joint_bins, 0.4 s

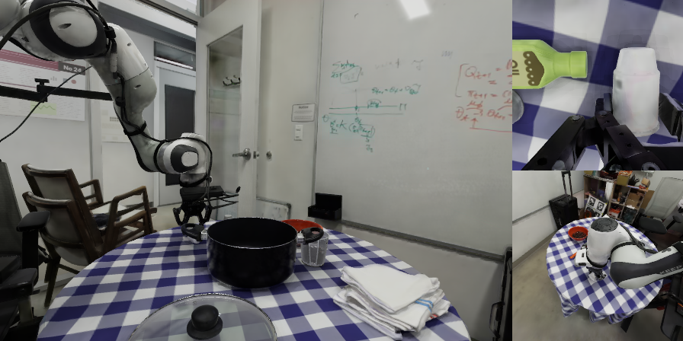R joints 17 47 10 -97 -12 143 -54, 599 301 27, 0 -1 -100, -100 3 0, 43. Camera 360 -541 338, 50 86 -10, 87 -50 3

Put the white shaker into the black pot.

123 111 130 121 131 118 127 8
